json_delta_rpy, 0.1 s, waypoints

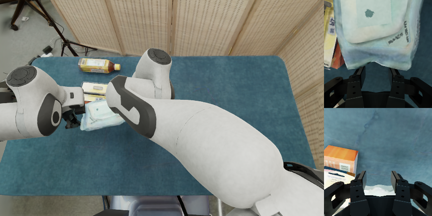R 524 132 145, -11 38 -92, -96 -27 0, 42. L 469 343 144, 1 2 -100, -96 -28 -2, 40. Camera 246 -19 852, 37 2 -93, 6 -100 0

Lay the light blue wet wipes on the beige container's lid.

{"right": {"position": {"x": -2.2, "y": 39.9, "z": 0.0}, "rotation": {"roll": 1.9, "pitch": 0.6, "yaw": -4.0}}, "left": {"position": {"x": 18.9, "y": 21.1, "z": 0.0}, "rotation": {"roll": -0.4, "pitch": -0.3, "yaw": -4.4}}}
